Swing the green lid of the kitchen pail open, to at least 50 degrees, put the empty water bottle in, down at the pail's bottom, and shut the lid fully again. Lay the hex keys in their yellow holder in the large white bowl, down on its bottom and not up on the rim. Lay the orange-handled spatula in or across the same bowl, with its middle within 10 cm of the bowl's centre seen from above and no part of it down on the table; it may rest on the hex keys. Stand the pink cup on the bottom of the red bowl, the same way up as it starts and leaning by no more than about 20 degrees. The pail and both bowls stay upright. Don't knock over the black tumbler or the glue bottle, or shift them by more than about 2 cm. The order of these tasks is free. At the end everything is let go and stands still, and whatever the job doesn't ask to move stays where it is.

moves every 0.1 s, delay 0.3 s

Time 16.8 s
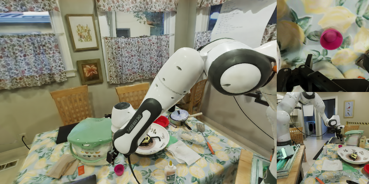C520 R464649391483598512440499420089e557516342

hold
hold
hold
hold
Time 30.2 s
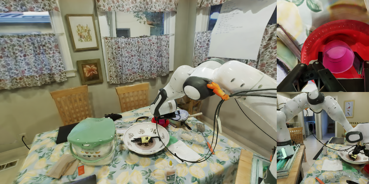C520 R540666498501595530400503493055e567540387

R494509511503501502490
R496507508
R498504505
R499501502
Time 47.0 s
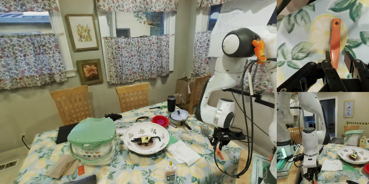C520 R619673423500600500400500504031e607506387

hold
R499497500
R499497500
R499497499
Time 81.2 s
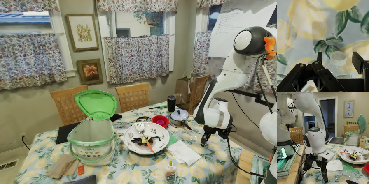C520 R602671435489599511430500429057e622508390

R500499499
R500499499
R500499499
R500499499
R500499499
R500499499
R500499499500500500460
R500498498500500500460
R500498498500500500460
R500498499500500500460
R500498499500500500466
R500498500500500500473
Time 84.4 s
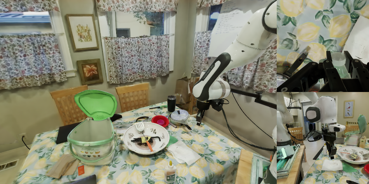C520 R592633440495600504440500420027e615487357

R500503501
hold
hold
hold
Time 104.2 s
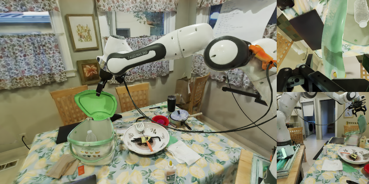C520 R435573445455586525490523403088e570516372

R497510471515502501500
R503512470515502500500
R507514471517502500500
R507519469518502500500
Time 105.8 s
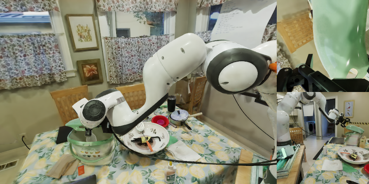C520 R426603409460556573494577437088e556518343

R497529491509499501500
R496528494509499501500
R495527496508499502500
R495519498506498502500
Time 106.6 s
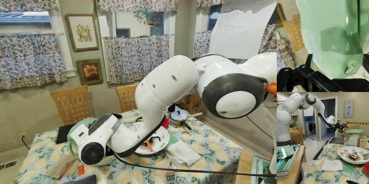C520 R426618403462546580496586449088e550527336

R495512499503498502500
R495511499503498502500
R496512499503498502500
R496512499503498503500
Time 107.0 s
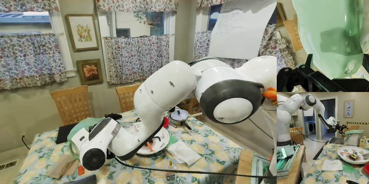C520 R426622403462544581496587451088e548529336

R496513498502498503500
R496510498502498503500
R496507498502498502500
R497505498502498502500
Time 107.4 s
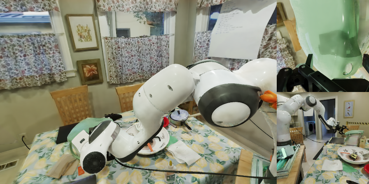C520 R426625404462543582496588452088e547531335

R497504498501498502500
R497504498501498502500
R498505498
R498505498
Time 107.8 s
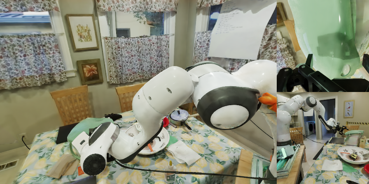C520 R426625404462542582496588453088e547532335

R499505498
R499503498
R499501499
hold
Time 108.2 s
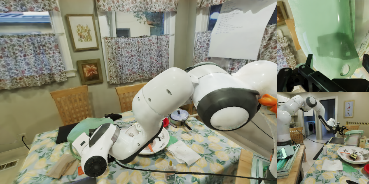C520 R426626403460541582495589454088e547533335

R498498490
R497497480
R499484469
R503471462
R511451464
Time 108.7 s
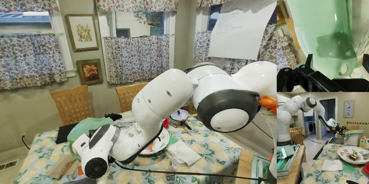C520 R425626402460540582495589454088e546533334

R520437468499503499500
R529429471498504497500
R535427473498504495500
R538430473498504494500
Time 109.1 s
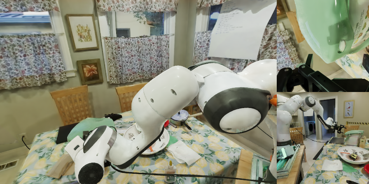C520 R421616391455538581492589455088e549528330

R539434473498503494500
R537449477498503494500
R535462481498502493500
R530481488498502493500
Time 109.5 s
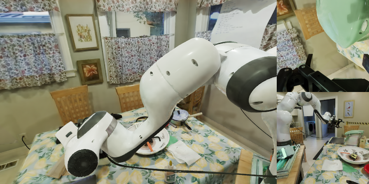C520 R424593384456537582490589455088e557516328

R526494494498502493500
R522501497498503494500
R520504498498503494500
R518503497499503494500
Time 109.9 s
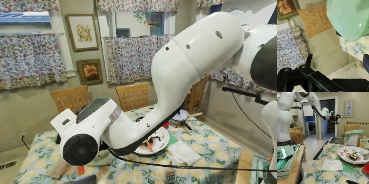C520 R427583380456537581491589455088e563508327

R517501497499502494500
R514499497499501495500
R510498498499501497500
R506498500
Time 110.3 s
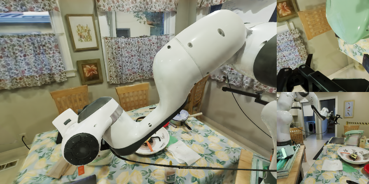C520 R430584380458539582493589454088e564507327

R503500501
R500501502
R498502502
R497502501
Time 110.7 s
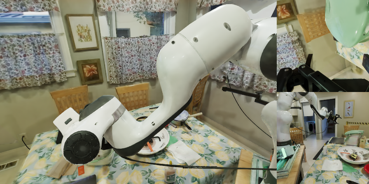C520 R433583379460541582495588454088e566505327

R497501500
R496501499
R496501499
R497501500
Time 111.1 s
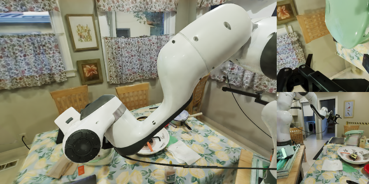C520 R433584380460541582495588453088e566505328

R497501500
R497501500
R497501500
R497501500
R497500500
R497500500
R497499500
R497499500
R498499500
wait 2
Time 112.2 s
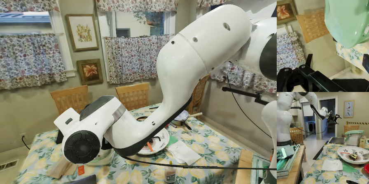C520 R433584379460541582495588453088e566505328

hold
hold
hold
hold
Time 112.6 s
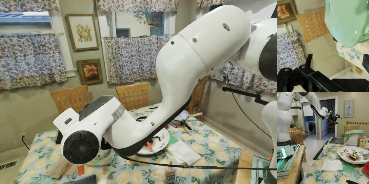C520 R432584379460541582495588453088e566506328

done
